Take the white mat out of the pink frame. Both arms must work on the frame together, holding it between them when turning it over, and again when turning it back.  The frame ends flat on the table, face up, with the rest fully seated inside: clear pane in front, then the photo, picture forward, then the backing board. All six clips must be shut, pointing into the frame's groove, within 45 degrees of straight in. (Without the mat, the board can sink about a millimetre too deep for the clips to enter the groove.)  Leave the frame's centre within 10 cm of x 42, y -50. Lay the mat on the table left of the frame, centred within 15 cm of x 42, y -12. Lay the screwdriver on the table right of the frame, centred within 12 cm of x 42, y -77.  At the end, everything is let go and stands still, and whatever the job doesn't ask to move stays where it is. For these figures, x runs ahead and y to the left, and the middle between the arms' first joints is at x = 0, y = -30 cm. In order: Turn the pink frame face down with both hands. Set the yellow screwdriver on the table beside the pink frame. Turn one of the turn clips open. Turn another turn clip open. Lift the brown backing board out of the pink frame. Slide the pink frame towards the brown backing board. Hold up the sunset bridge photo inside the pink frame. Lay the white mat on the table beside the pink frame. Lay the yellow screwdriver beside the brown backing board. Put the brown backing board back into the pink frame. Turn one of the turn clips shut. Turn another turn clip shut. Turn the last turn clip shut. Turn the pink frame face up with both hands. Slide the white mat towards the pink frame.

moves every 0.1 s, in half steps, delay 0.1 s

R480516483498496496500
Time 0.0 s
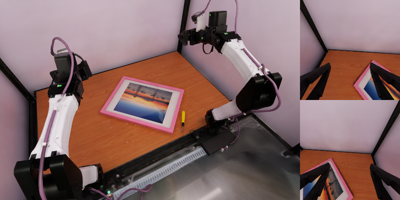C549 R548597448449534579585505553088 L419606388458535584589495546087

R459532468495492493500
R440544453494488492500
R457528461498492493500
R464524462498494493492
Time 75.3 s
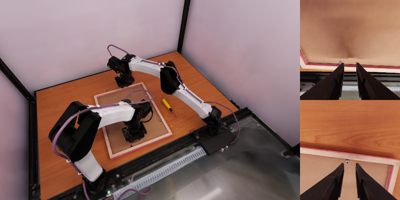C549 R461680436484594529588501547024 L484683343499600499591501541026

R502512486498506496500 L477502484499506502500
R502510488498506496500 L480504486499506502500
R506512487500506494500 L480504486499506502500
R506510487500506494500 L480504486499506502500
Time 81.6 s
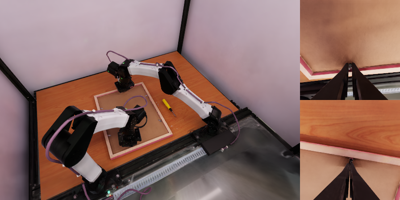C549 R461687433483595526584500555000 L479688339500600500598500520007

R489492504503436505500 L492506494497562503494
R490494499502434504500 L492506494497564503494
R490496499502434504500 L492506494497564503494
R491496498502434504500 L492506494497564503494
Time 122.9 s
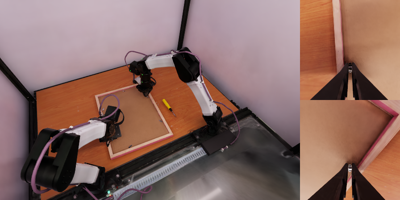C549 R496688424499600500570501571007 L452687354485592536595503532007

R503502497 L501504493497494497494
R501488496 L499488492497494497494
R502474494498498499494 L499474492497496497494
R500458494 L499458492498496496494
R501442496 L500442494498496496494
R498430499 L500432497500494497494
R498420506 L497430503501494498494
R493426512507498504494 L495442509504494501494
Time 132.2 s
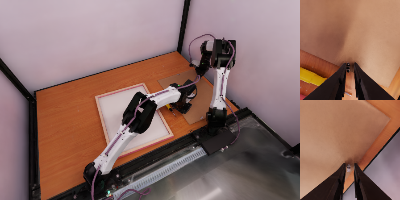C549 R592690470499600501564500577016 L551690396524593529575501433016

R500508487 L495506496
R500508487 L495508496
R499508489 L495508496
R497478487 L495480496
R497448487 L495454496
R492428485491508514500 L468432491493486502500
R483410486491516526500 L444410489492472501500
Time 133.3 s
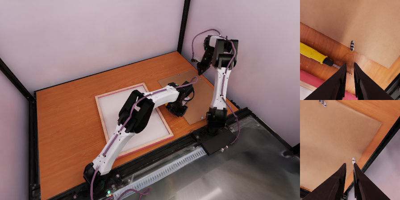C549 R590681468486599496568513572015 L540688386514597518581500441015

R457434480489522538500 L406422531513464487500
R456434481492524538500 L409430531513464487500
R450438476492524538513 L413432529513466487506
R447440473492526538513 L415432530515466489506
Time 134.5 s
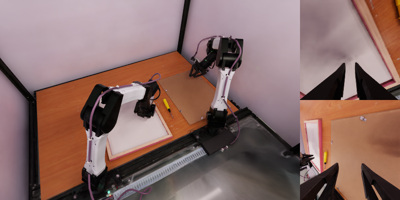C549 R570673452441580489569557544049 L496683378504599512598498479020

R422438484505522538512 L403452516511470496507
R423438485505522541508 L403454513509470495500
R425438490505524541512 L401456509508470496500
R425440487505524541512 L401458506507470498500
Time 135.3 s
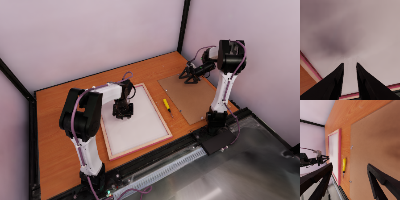C549 R552670439419559498557579525079 L468681375502600509600498507027

R437452491504522542505 L396464496504476501507
R443460494507522542500 L399466493503478503507
R450466497506520539500 L406466494505480504500
R460464508510516535500 L426466498505486504500
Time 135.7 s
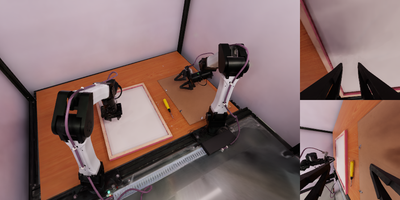C549 R544672433412547505547587514087 L454680373500600506598499521033

R466464516513512532500 L438472500505486504500
R472464518515510528500 L445478501505488504500
R474468512514508527500 L448482500506486505500
R475466511513506524500 L452484501506488505500
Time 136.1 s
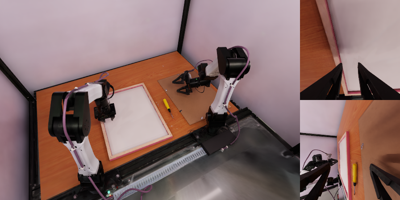C549 R541675430408538512539592508087 L446680371500600504596499528033

R478464513516504521500 L456484502506490505500
R480464515515502520500 L458482509509490505500
R481468513513500519500 L460482511509490505500
R482472509511498517500 L460484511508490506500
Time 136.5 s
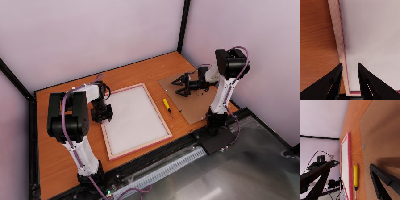C549 R539676429407532517534594508087 L443682370500600502595500532033

R483478504510498516500 L460484511506490505500
R485476506510498513500 L463484510506492505500
R486472507511496512500 L468484510506494505500
R488468511512496510500 L474484512508496506500
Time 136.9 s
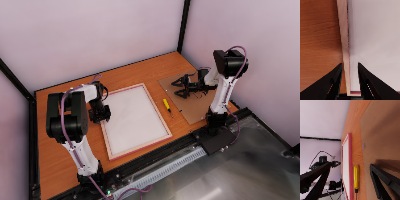C549 R538677429406528519530595507087 L440682369500600501594500535033

R489470509511494509500 L477484512508496506500
R489474507509494508500 L477484512508496506500
R489476504506494508500 L477484512506496505500
R491478505506494505500 L480484512506496505500
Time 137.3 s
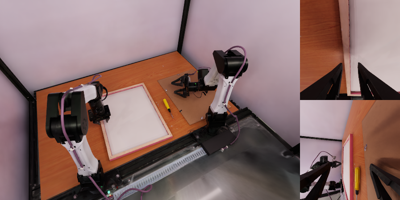C549 R538675429405526519528596509087 L440682369500600501593500536033

R493482505505496504500 L483484511506498505500
R496488507 L490484512507500504500
R499490510 L494484513506500502500
R499490510 L497486513506500502500
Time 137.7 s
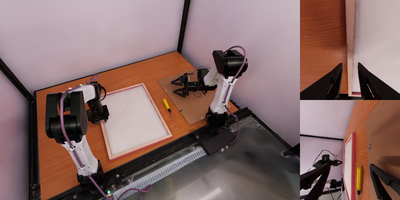C549 R537674429404524517526596510087 L438682369498600501593501537033

R500494506 L498488512
L499492504
hold
hold
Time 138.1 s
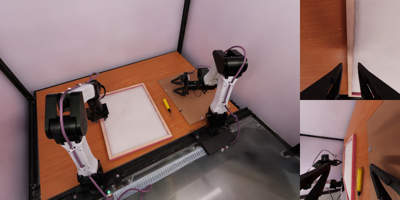C549 R537673430404523517526596511087 L437680371497600504593501537033

hold
hold
hold
hold
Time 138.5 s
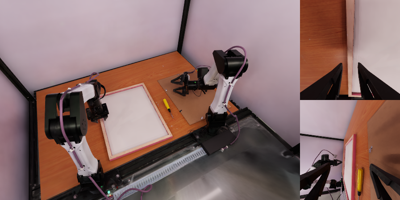C549 R537673430404523517525596512087 L437680371497600504593501537033

hold
L501514498
L500524500
L498532499500502500500
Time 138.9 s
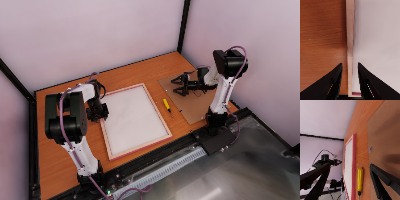C549 R537673430404523517526596511087 L437680371497600504593501537033

L498538499
L498544493
L498540490
L499542489494500498500
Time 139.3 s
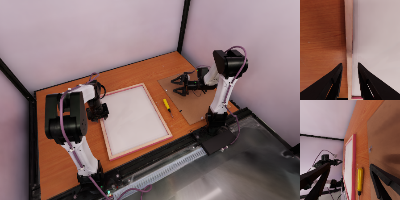C549 R537673430404523517526596511087 L437681372497600507593500537033

L499546486491500498500
L502550486491500498500
L502548486491500498500
L502540486491500498500
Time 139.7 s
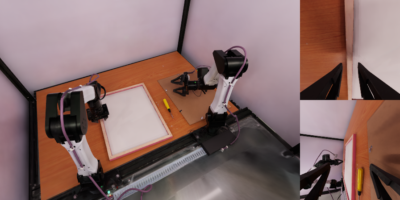C549 R537673430404523517526596511087 L437683373497600508593500537033

L502534486491500498500
L502532486491500498500
L502530486491500498500
L502530486491500498500
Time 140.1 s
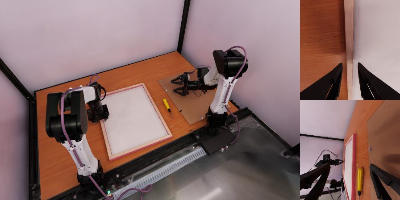C549 R537673430404523517526596511087 L437684373497600507593500537033

L502526486494500498500
L502516488
L501506496
hold
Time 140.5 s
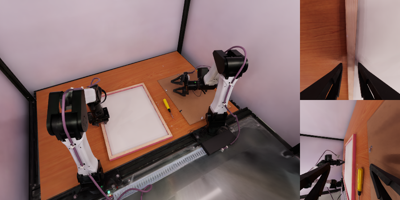C549 R537673430404523517526596511087 L437688370497600504593501537033

hold
hold
hold
L501498498500500500467
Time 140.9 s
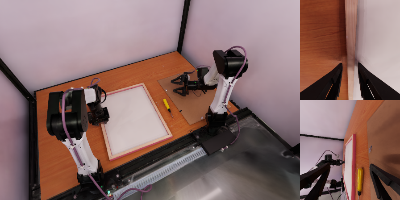C549 R537673430404524517526596511087 L437688371497600504593501537033

L501498498500500500467
L501498498500500500483
L501498498500500500486
L501500498499500502486
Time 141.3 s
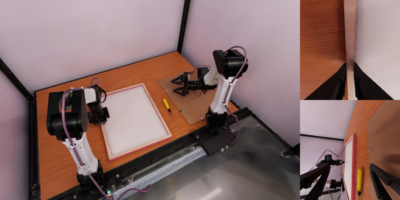C549 R537673430404524518526596511087 L437688371498600505593501537015

L500500497499500502486
L503466500495500512490
L507434501490500521490
L510404506487500531490
L515384504486498538490
L518380500485498540490
L518382497484494541490
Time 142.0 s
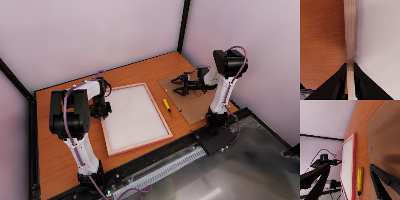C549 R537673430404524518526596511087 L439677373485599500593514534015

L509416495487494531490
L502452488490492518490
L488510480496492499490
L480544483503494487490
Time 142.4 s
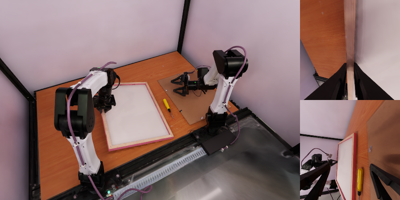C549 R537673430404524518526596511087 L442666374473596496591527532015

L481548489507494485490
L476552491509496484490
L478548495510498485490
L481548495510500485490
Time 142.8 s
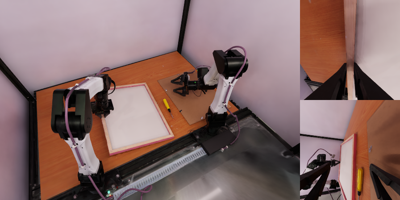C549 R537673430404524518526596511087 L440675372483599498592517535015

L484530497508500491490
L487522500506500492490
L487518500507500495490
L487520500505500494490
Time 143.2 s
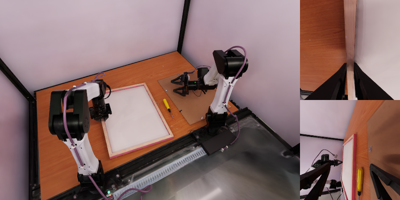C549 R537673430404524518526596511087 L439682371491600501593508536015

L489518501507500495490
L490514502505500497490
L493514502505500497490
L492514504505500497490
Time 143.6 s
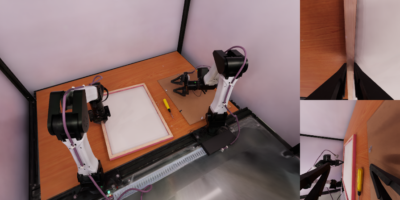C549 R537673430404524518526596511087 L438685371495600502593504537015

L493514502504500495490
L493512502
L493506505
L496504505
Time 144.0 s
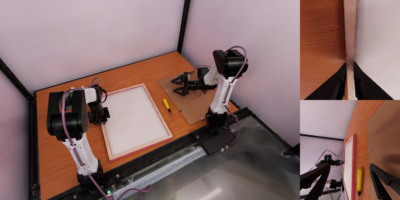C549 R537673430404524518526596511087 L437687370497600503593501537015

L498502506
L498502506
L498502506
L498502506
L498502506
L498502506
L498500506
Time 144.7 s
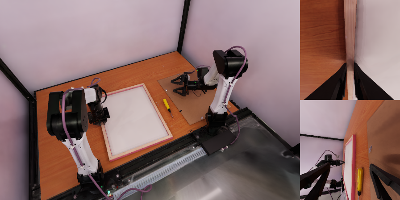C549 R537673430404524518526596511087 L437688370498600503593501537015

L497500503
L497498503
L497498503
L497498503
L497498503
L497498503
L497498503
L497498503
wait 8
L499498502502500501514
hold
hold
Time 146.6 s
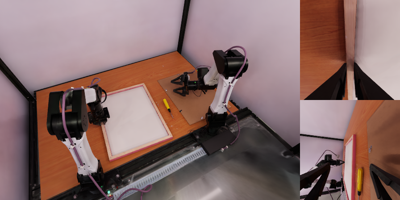C549 R537673430404524517526596511087 L437688371497600504593501537021

L504500498500500497491
L507500495500500494490
L508500494500500494493
L508500494
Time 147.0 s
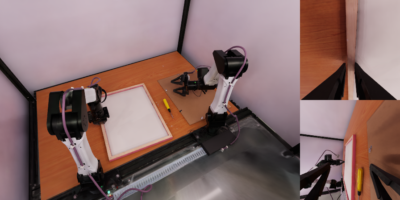C549 R537673430404524517526596511087 L436688371496600505593502537018

L505500494
L505500494
L505506494
L504512493
L504518493
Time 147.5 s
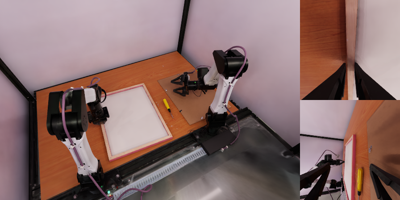C549 R537673430404524517526596511087 L436688371497600505593501537018

L502518491
L502516491
L502512494
L502512494
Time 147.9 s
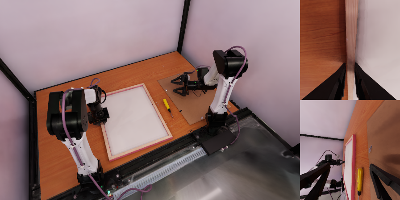C549 R537673430404524517526596511087 L436689371497600505593501537018

L502512494
L502510494
L504510493
L504510493
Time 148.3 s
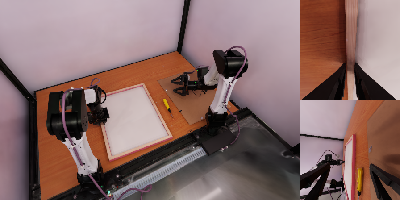C549 R537673430404524517526596511087 L436689371497600506593501537018

L504510493
L504510493496502499482
L502508494496502499482
L501508493496500499486
L499508492496500502486
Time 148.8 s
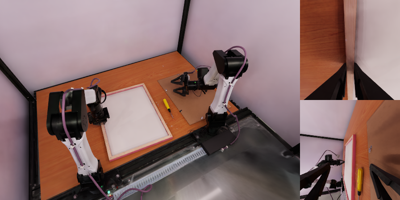C549 R537673430404524517526596511087 L437689371498600506593500537015

L499508492496500502486
L501482493494500508490
L500454494491502514490
L503432497490502518490
L500414497489500522490
L502406494491498516490
L502402488494496510490
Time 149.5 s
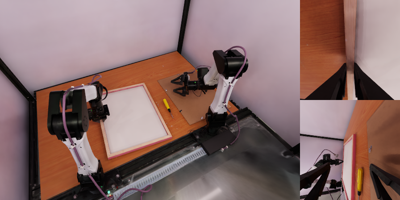C549 R537673430404524517526596511087 L436683373492600504593507535015

L500398484496496505490
L503392490
L507410498
L507430504507498498490
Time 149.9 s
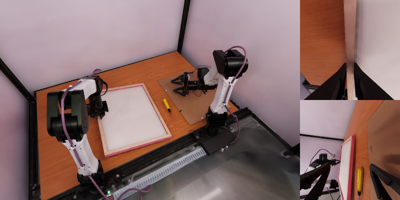C549 R537673430404524517526596511087 L435674371488599498593512535015

L509452502507498498490
L507460504507498498490
L509460508510498498490
L508460512513498497490
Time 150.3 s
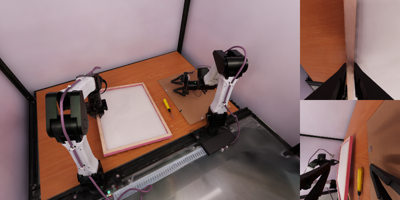C549 R537673430404524517526596511087 L435671370488599496593512534015

L508464515513498497490
L507472514510498498490
L506488508
L507502501
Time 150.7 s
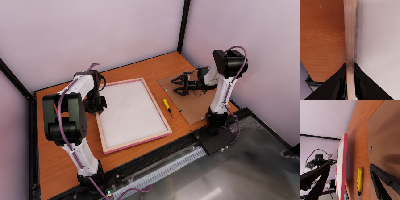C549 R537673430404524517526596511087 L435666372488599502593511536015

L507508498
L507508498
L506506500
L503506500
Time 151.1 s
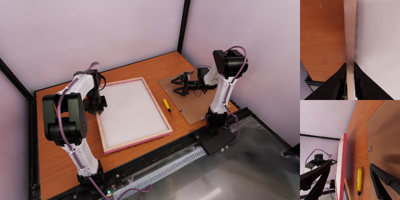C549 R537673430404524517526596511087 L436666371488599501593510536015

L501506498
L500506500
L498506499
L500506500
L500506500
L498506499
L500506500
L500506500
L500506500
L500506500
L500504500
hold
